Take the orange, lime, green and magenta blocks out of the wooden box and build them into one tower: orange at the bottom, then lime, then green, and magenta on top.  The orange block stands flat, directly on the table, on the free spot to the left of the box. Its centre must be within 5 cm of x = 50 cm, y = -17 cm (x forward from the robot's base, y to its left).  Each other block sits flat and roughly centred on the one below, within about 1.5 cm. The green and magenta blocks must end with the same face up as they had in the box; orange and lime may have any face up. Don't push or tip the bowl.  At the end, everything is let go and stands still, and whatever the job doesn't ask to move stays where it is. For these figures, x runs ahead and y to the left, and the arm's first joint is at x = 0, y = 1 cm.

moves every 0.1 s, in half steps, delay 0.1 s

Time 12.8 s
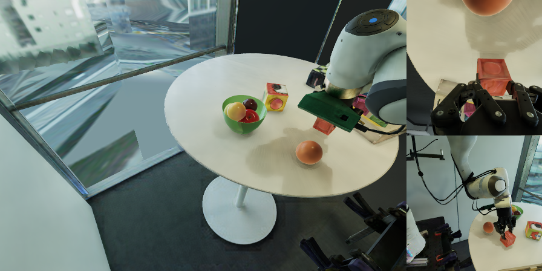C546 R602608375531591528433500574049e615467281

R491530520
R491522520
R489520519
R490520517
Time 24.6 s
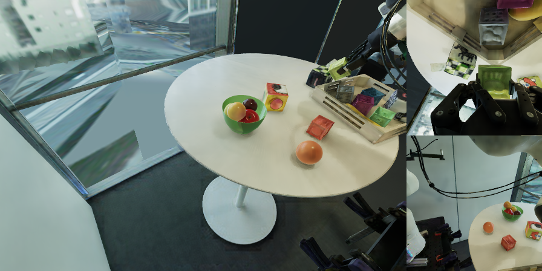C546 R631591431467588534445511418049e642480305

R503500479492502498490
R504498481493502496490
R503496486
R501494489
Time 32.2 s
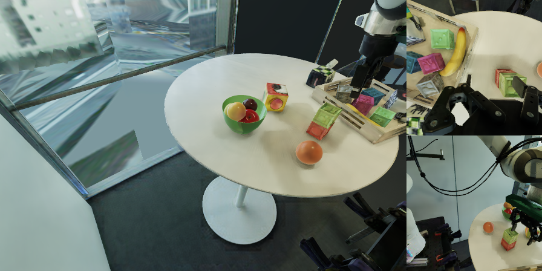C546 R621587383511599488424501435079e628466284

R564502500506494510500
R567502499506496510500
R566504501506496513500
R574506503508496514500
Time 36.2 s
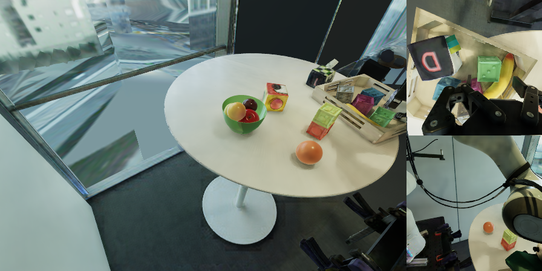C546 R660601389499600499426499433079e638470292

R497578501
R497576501
R497566501
R495544501
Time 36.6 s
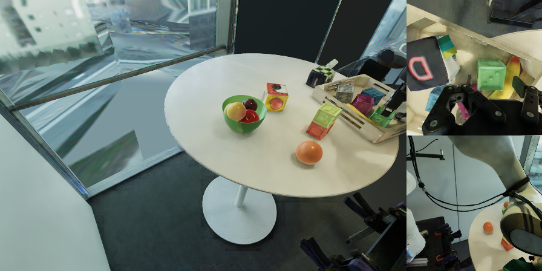C546 R660612388500600498425499434079e637473297

R494526503
R494510503
R495502504
R495498504
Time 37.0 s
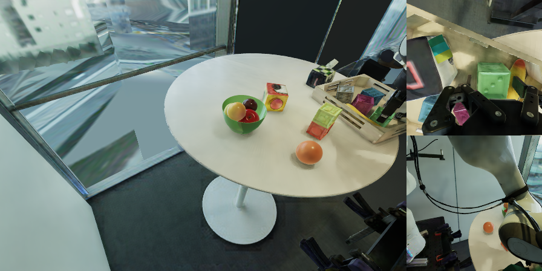C546 R660615388500600498425499434079e637475300

R495498504
R495498501502500501460
R495498501502500501460
R495498501502500501460
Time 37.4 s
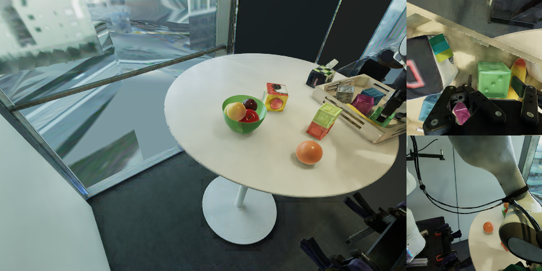C546 R660615389500600499425499434072e637475300

R497498501502500501460
R499498497501500503460
R499498497501500503460
R500498496500500500460
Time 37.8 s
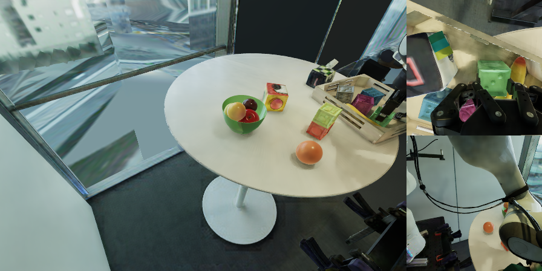C546 R660615389500600499425499434049e637475300

R500498496500500500460
R500486496
R500474496
R500448496
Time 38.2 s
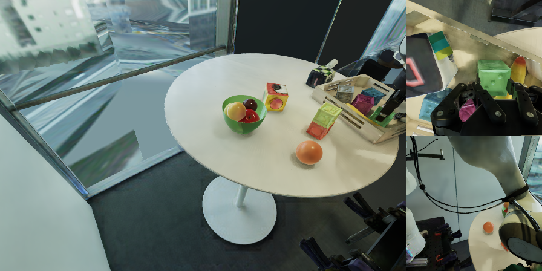C546 R660615389499600500425499434049e638475299

R500424496
R500406491
R502398488
R506422485
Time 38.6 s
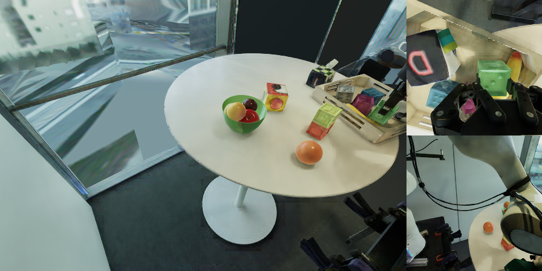C546 R659607391498600501425500434049e638472296

R509450484495500497490
R510476483494500494490
R510492483494500494490
R510496483494500494490
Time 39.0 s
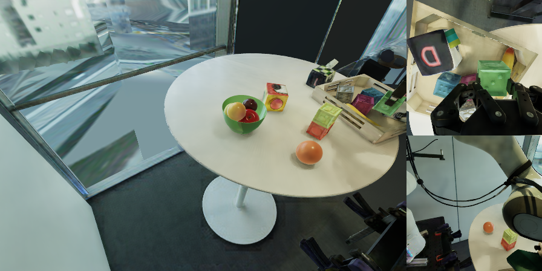C546 R658599391497600502425499434049e638469291

R509496484494500494490
R508496486494500494490
R503494490
R498494496
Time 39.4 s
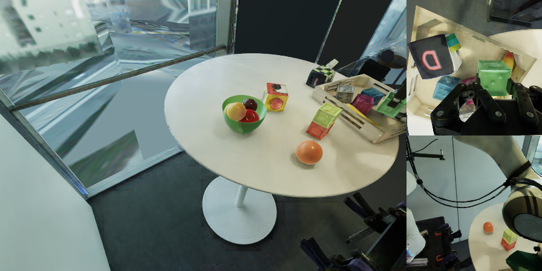C546 R660600389499600500426499433049e638469291

R496494500
R497496501
hold
hold
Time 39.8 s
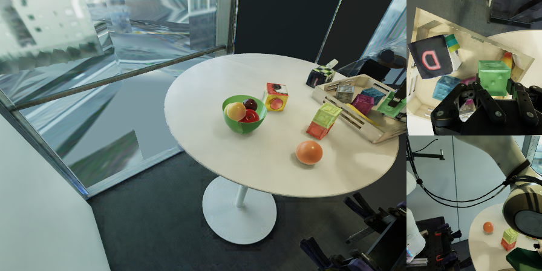C546 R659599389500600499426499433049e637469291

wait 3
R480484498
R460466493
R429438487
R404416482
R382406477
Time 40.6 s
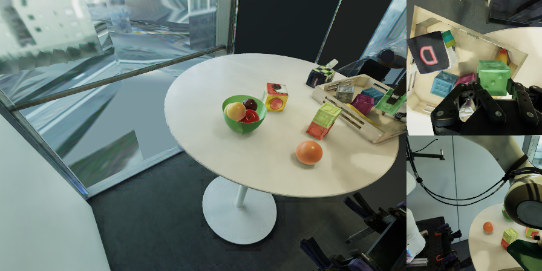C546 R654594388500600498425499433049e636467288

R370404470
R377424469
R389444469
R403462472
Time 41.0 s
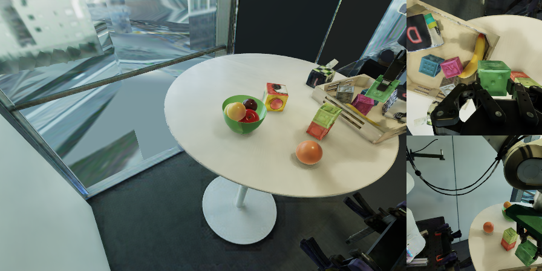C546 R636581386500600499426499433049e634463278

R431480479
R432490482
R427494483
R413494483502498501490
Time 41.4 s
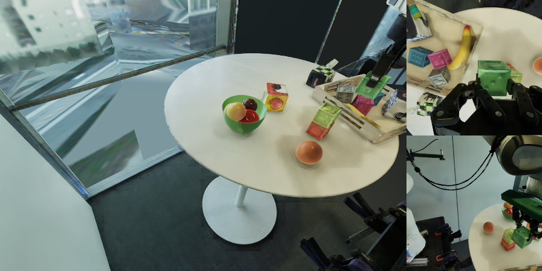C546 R624577383500600499425499433049e632461274

R427494486
R424498484
R424504484
R428506484
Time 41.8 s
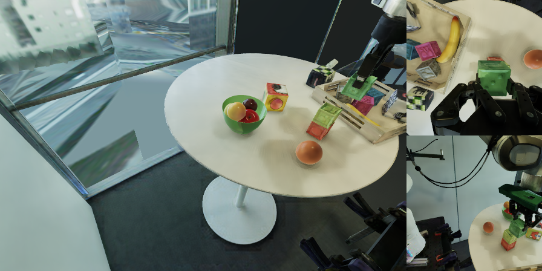C546 R612576380500600499426499433049e630461272

R438522488
R453532494
R466540499
R478536506
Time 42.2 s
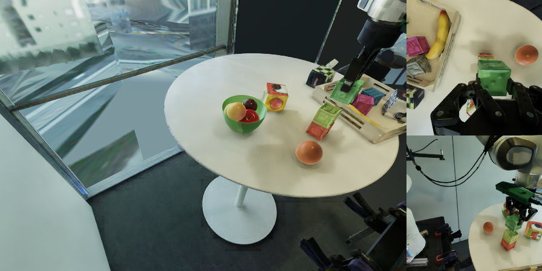C546 R603578377500600498426499433049e629461272

R487538511
R490536513
R492534514
R492530514
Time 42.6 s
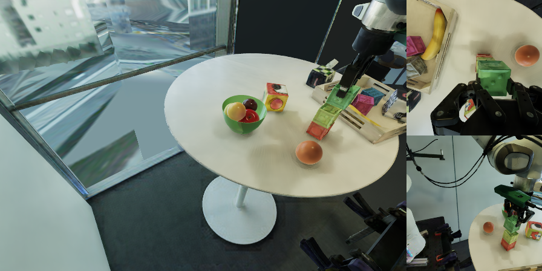C546 R603582376500600498426499433049e628461273

R491530516
R491530516
R490528513
R490526513
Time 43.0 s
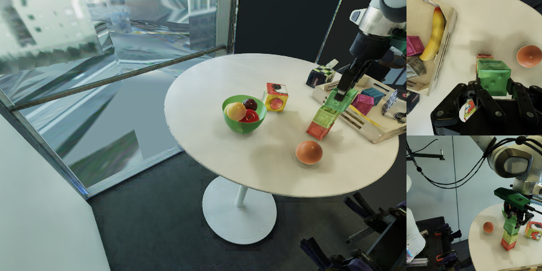C546 R603585377500600498426499433049e628462275

R490524513
R490520513
R490516513
R490514513
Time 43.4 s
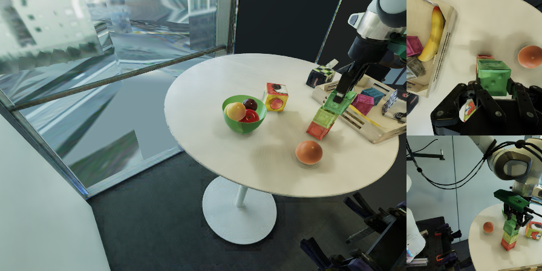C546 R603586377500600498426499433049e627462276

R490512513
R491510511
R493508508
R497504505
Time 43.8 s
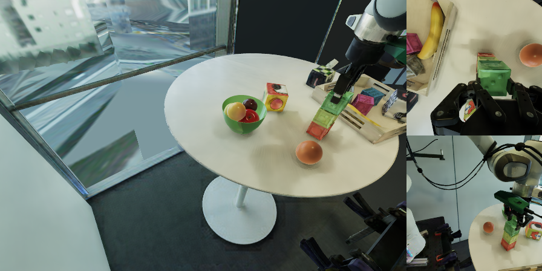C546 R601588378500600500426500432049e627463277

hold
hold
R502496501
R502496501
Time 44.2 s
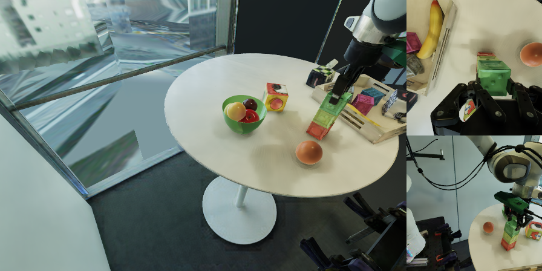C546 R601588378500600500426500433049e627463277

hold
R497496501
R497496501
R497496501
hold
